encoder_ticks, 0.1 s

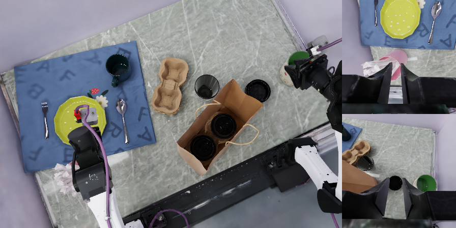R joints -19 51 75 -52 -23 -12, 246 -323 349, 89 12 -43, 14 -99 0, 30. L joints -3 73 82 -63 -7 15, 288 321 268, 60 9 -79, -18 -95 -25, 20. Camera 66 139 1309, 20 -8 -98, -42 -91 -1
1837,2634,2902,1454,1782,1914,30,2015,2874,2980,1331,1963,2219,20

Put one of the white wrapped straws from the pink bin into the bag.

1837,2634,2902,1454,1782,1914,31,2032,2828,2897,1379,1973,2232,20
